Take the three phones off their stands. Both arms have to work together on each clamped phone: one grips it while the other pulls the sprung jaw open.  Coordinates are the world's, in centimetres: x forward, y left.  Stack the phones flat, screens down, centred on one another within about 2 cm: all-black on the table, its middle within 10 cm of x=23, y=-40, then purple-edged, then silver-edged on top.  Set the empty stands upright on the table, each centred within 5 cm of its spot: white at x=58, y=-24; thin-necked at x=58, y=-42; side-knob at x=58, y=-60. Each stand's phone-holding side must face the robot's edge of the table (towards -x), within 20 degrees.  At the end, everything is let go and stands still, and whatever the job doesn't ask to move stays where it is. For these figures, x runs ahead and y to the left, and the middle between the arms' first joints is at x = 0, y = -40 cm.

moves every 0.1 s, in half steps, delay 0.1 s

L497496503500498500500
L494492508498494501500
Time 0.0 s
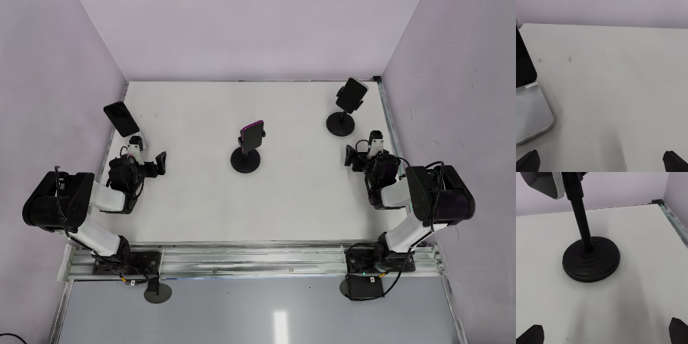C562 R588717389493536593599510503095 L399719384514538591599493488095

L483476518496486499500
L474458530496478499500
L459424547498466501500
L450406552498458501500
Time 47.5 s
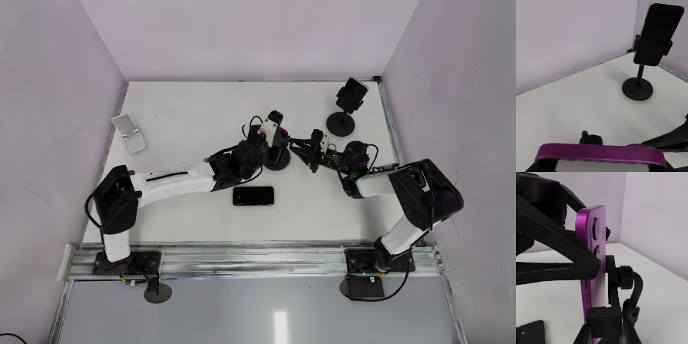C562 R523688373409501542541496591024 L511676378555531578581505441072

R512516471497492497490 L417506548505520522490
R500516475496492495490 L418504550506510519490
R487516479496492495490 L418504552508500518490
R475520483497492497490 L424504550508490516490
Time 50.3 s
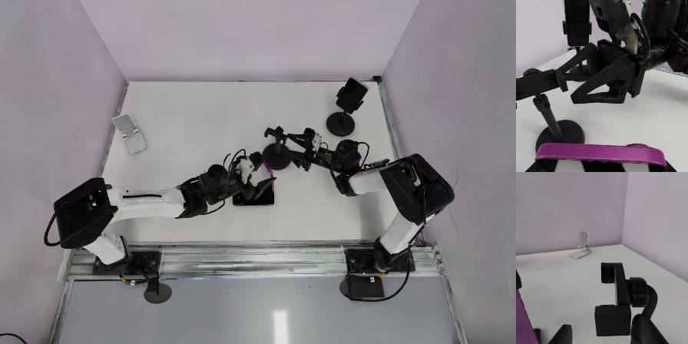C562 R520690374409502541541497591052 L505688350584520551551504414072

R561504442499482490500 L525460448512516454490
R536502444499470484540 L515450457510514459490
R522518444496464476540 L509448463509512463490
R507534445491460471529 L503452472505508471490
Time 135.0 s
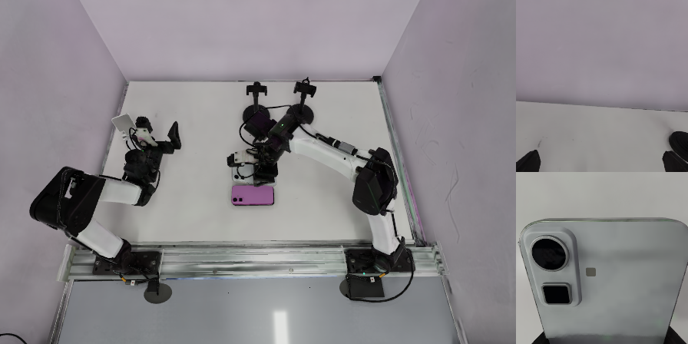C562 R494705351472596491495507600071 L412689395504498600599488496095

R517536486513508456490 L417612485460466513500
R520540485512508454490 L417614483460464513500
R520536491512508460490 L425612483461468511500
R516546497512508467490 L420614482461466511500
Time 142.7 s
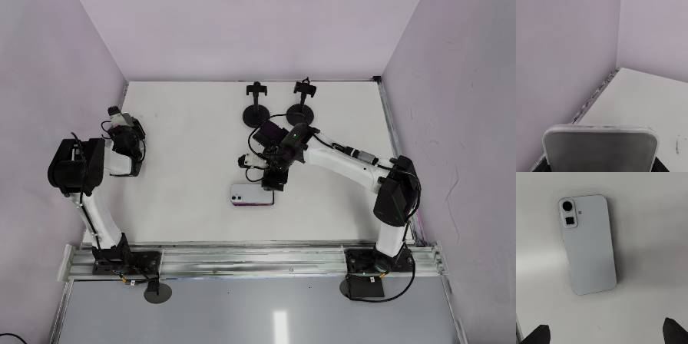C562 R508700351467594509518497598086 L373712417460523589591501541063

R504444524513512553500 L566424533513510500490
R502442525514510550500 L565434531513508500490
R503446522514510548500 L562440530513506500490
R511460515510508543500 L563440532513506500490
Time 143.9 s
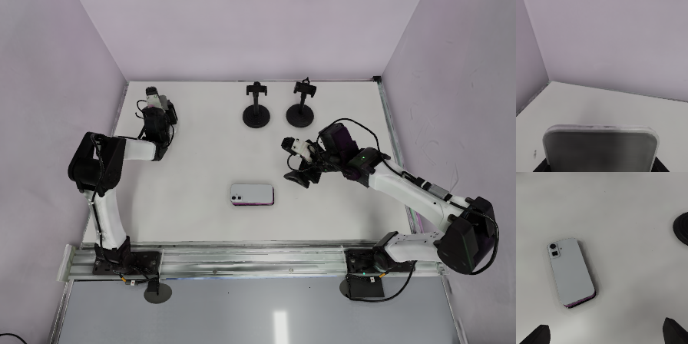C562 R522688355430565531539498592086 L405706431479521595598501522063

R522448510519506544500 L574474528507506496490
R526446508519506544500 L580476526507508496490
R526442508521506546500 L583478528507508496490
R525448506518506542500 L574476526507506496490
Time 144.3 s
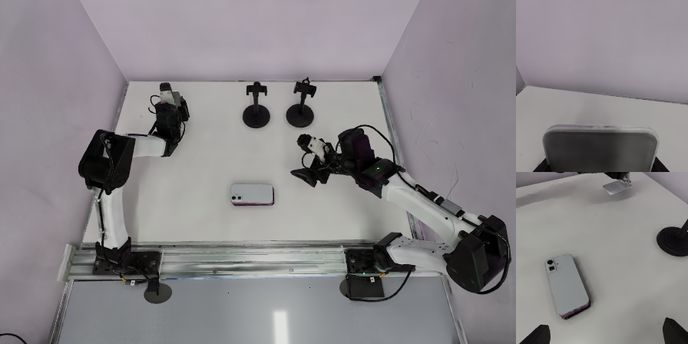C562 R528684356422549540546501589086 L419706437486521597599502514063

R524450503519504538500 L580476524507508496490
R520448502518502536500 L585476523507508496490
R517456501516502530500 L576474521507508496490
R513462500514500525500 L583474523507508496490
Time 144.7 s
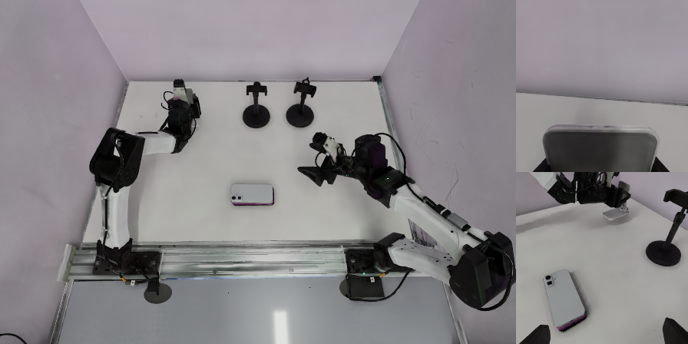C562 R532680357418536545549503587086 L431706441492521597600502508063

R508466499513498519500 L587476522507510496490
R504472501511498515500 L578474521507508496490
R504480499510498511500 L575488517507508496490
R501484497509498510500 L571504512506508494490
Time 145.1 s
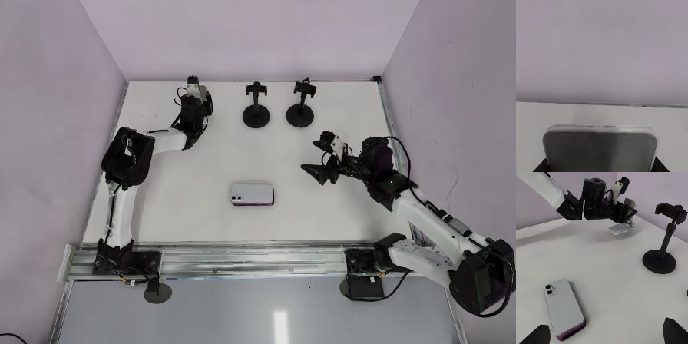C562 R533678357417532546549503587086 L441706444497521598600501503063

R501486497509498508500 L550514511506504494490
R502486499509498508500 L533520506504502494490
R502488499507498508500 L518510503506500494490
R502488499506498506500 L512492504510498492490
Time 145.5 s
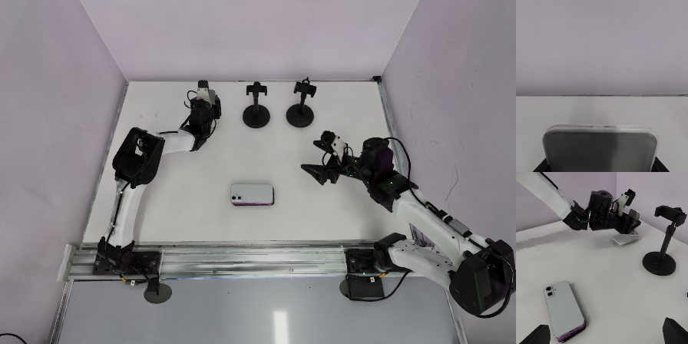C562 R533677357417531546549503587086 L446714444499523597600503500063

R502488499506498506500 L511490503510498492490
R502488499508498506500 L511498501506498494490
R502488499508498506500 L510506499
R502488499508498506500 L510516497501500497490
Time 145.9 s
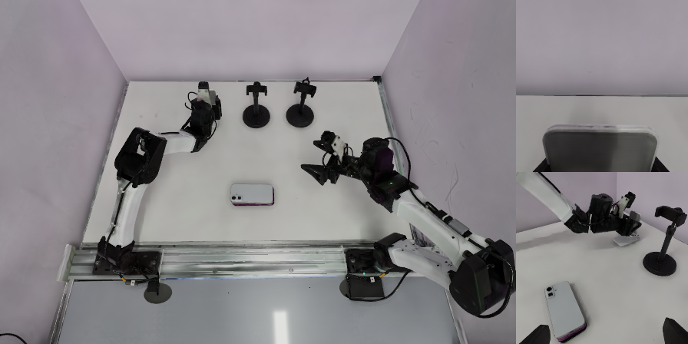C562 R533677357417530546549504587086 L446714445499521598600502500063

R502488499508498506500 L509522495499500498490
R502488499508498506500 L508528493496500499490
R502490499506498504500 L508528493494500502533
R502492499 L508526493494500502533
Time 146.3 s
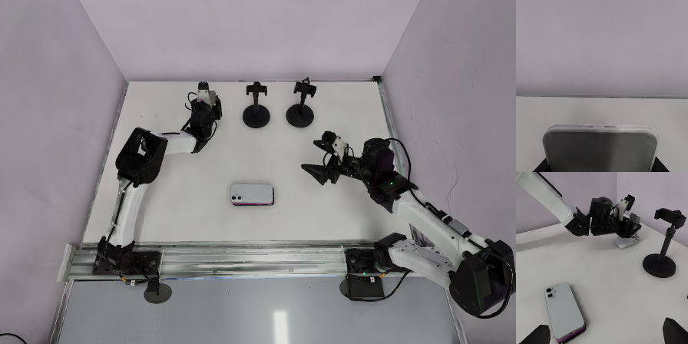C562 R533676357416528546549503587086 L446714445499520598600501501078

R500494500 L506526494494500502531
L508520493
L508512493
L509510495
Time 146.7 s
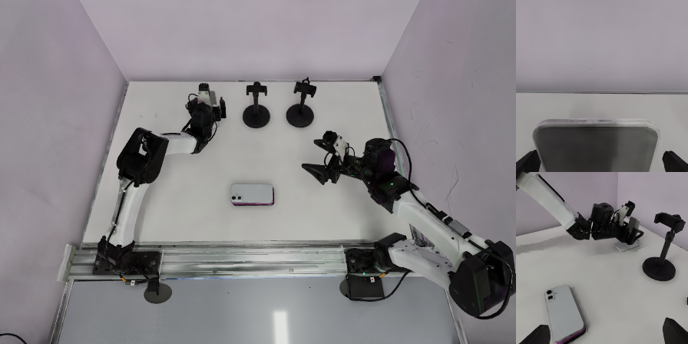C562 R533676357415527546548502588086 L446716445499521598600501501095

L509510495
L508510485
L509508476
L508504455
L509500432
L510482415
L509446419506498494500
L510418434514496491500
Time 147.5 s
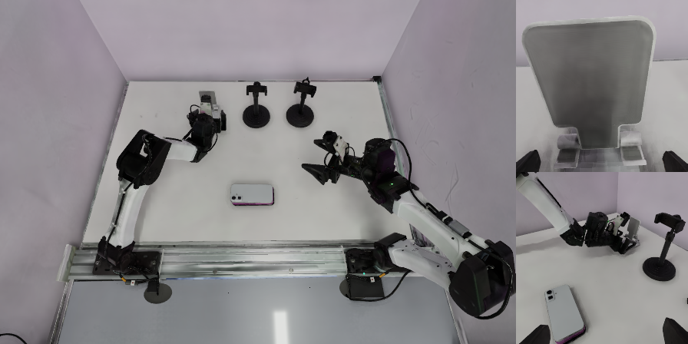C562 R533676357415527546548502587086 L447724433500529596600506498095

L505420458515494489500
L501436464513494489500
L498456463510494491500
L497466459506494494500
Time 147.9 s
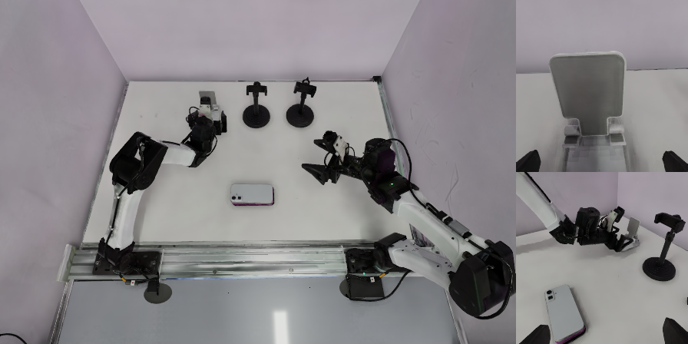C562 R533676357415527546548502587086 L447719428500526597600505499095

L500462462506496494500
L502454468508496493500
L501452472510496491500
L500456473508496491500
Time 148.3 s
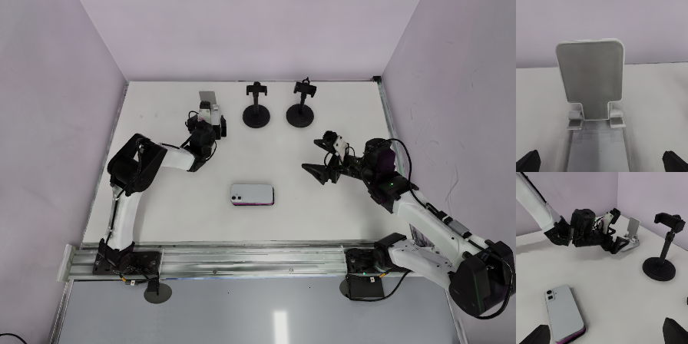C562 R533676357415527546548502587086 L447718425500526597600505499095

L501460470508496493500
L501462470506496494500
L501464477506496494500
L501464483508496493500
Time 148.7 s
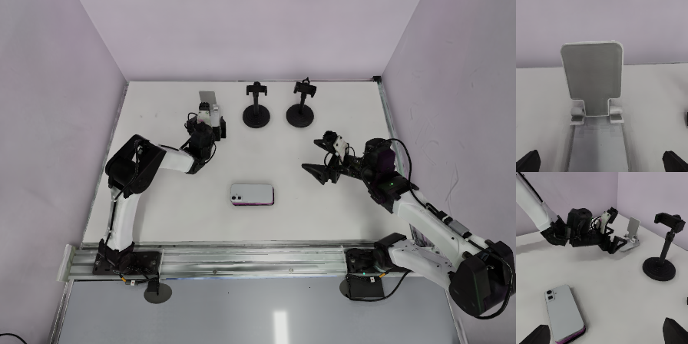C562 R533676357415527546548502587086 L448717423500525597600505499095

L498464486508496493500
L498468486506496494500
L498468486506496494500
L498470486504496494500
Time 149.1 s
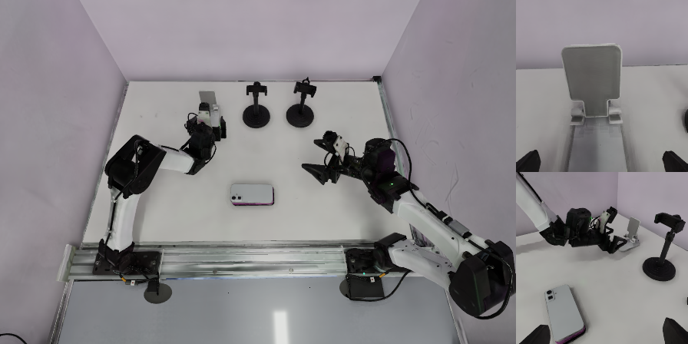C562 R533676357415527546548502587086 L447717422499524597600504499095

L498468488504496494500
L500468487504496494500
L500470487504496494500
L498468488504496494500
L500468487504496494500
L500468487504496494500
L500468487504496494500
L500470487504496494500
L500468487504498494500
L500472487504498494500
L498484488
L499490490
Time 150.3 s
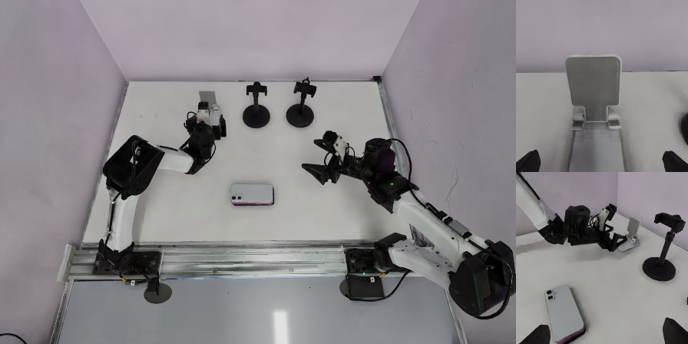C562 R533676357415527546548502587086 L448714422500523597600503500095

L499490490
L499490490
L499490490
L499488490
L499490490
L499490490
L499490490
L499488490
L499488490
L499488492
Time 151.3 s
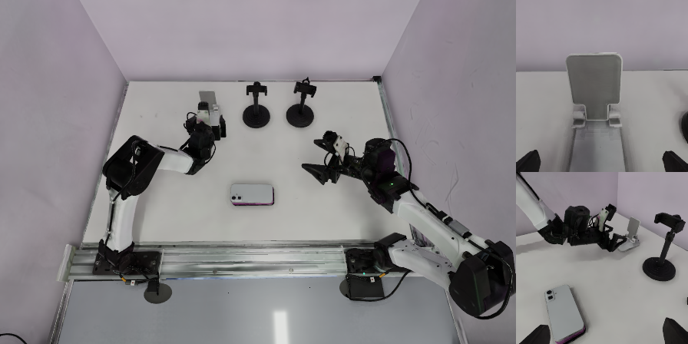C562 R533676357415527546548502587086 L448715422499523597600503500095

L498486494
L499486496
L501488496
L501490497
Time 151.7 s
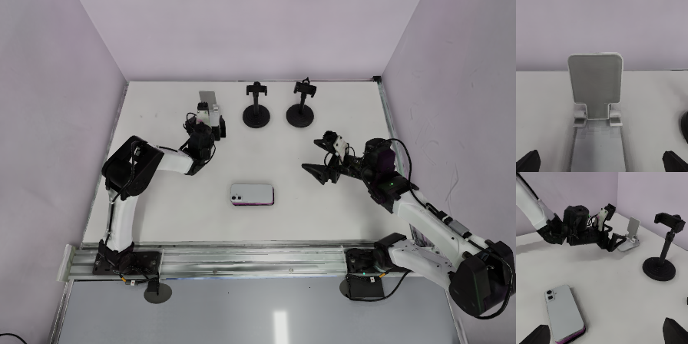C562 R533676357415527546548502587086 L447714421499523597600502500095

L501492497
L501492497
L501492497
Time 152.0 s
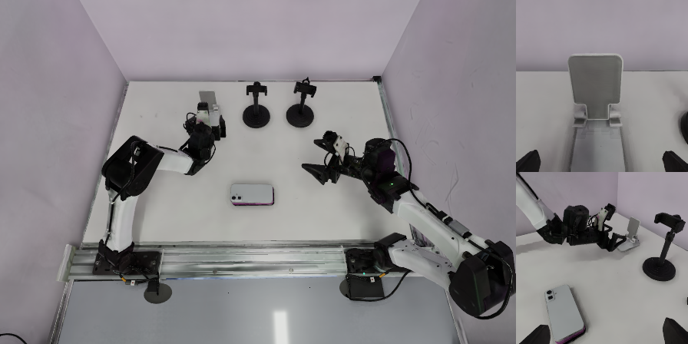C562 R533676357415527546548502587086 L447714421499523597600502500095

done
